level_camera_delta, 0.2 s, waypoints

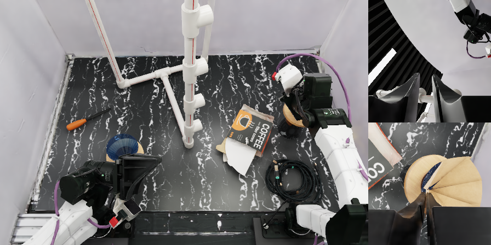R 339 757 504, 0 66 75, 80 -45 39, 1. L -82 616 248, 93 -28 -22, 36 78 51, 17. Camera 976, -2 86 50, 100 2 0

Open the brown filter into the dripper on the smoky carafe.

R500496501501500500499 L500500500500500500501
